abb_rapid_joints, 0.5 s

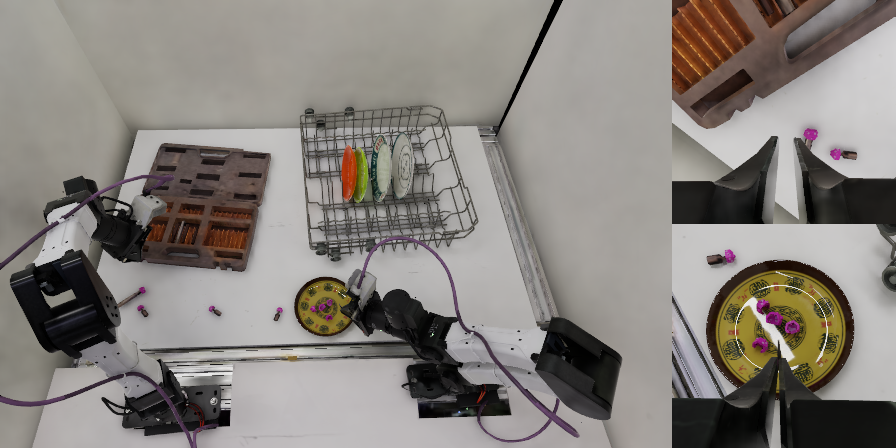R joints 54 55 4 26 1 0, 166 -81 64, 55 73 -41, 80 -60 0, 2. L joints 20 102 77 -54 18 62, 338 405 97, 27 -23 -93, -68 -73 -2, 15. Camera -166 -9 984, 52 -7 -85, -10 -99 2
T_ROB_R: MoveAbsJ [53.9,54.8,4.5,25.9,0.6,0.4], vmax, fine, tool0;
T_ROB_R: g_MoveTo 2.3;
T_ROB_L: MoveAbsJ [19.9,101.9,76.6,-54.1,18.0,61.7], vmax, fine, tool0;
T_ROB_L: g_MoveTo 14.8;

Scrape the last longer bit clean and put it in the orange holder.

T_ROB_R: g_MoveTo 0.0;
T_ROB_L: MoveAbsJ [30.8,99.8,62.2,-51.6,19.7,87.9], vmax, fine, tool0;
T_ROB_L: g_MoveTo 34.1;
